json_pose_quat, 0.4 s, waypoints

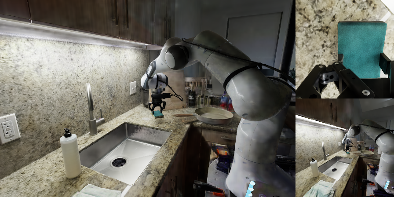R 540 -489 66, -2 -1 -100, 78 63 -2, 60. Camera 125 546 476, 42 -87 -25, -90 -43 -2
{"arm": {"position": [0.540, -0.489, 0.066], "rotation": [0.005, -0.432, -0.902, 0.010], "gripper": 0.060}}

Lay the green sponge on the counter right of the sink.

{"arm": {"position": [0.555, -0.503, 0.012], "rotation": [0.003, -0.411, -0.912, -0.002], "gripper": 0.020}}
